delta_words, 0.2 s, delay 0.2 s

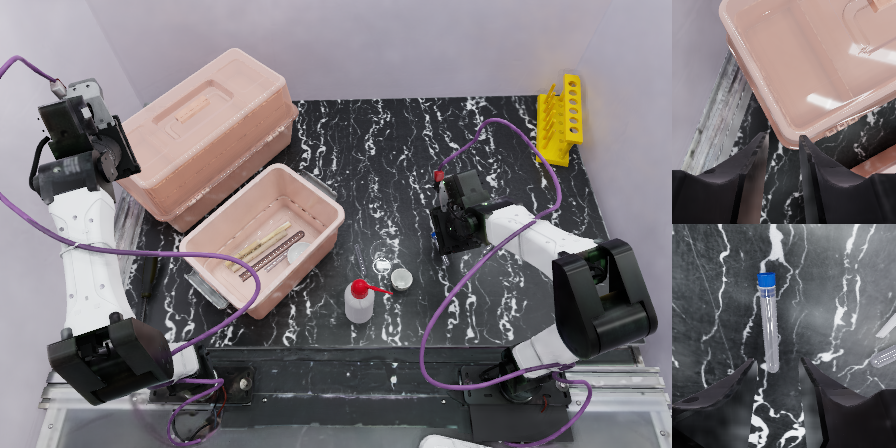R 222 897 462, -10 91 41, 97 0 23, 32. L -411 644 516, -26 59 76, 94 -1 34, 26. Camera 941, -3 86 50, 100 3 0

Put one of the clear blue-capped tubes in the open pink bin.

R left 5 down 20 away 2 tipnear 1 ccw 2 open 1 L right 0 tipaway 0 open 1
